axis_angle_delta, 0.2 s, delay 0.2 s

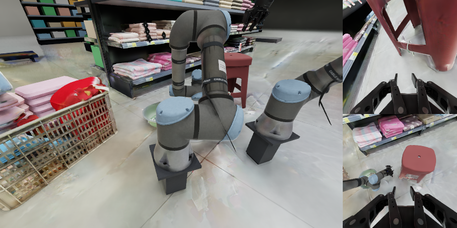R 377 -306 601, 45 1 -89, 2 -100 0, 47. L 631 -188 140, 61 -40 -68, -79 -37 -49, 46. Camera -355 377 632, 80 -27 -54, -31 -95 0

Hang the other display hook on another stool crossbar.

done
